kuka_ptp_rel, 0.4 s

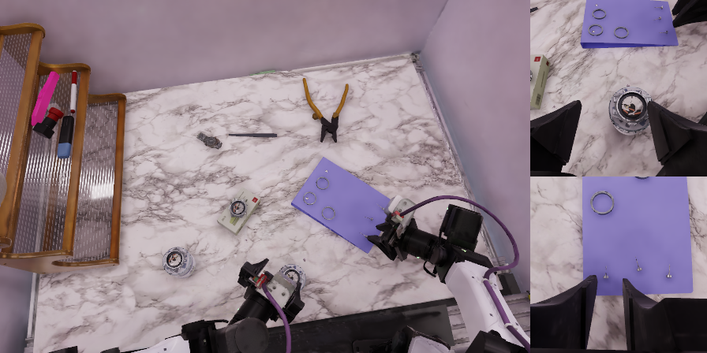R joints -24 75 30 -20 -54 -61, 266 -288 55, 55 64 -53, 76 -64 1, 29. L joints -79 88 33 33 -39 -12, 175 -53 109, 75 -59 -28, -62 -78 -3, 78. Camera 74 -24 891, 39 -1 -92, -6 -100 -1

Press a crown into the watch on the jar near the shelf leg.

R: PTP_REL {A1 -1.91, A2 3.10, A3 -0.74, A4 0.49, A5 -2.44, A6 -3.41}
R: GRIP(27.9)
L: PTP_REL {A1 -1.28, A2 2.39, A3 0.62, A4 2.10, A5 -1.16, A6 -0.16}
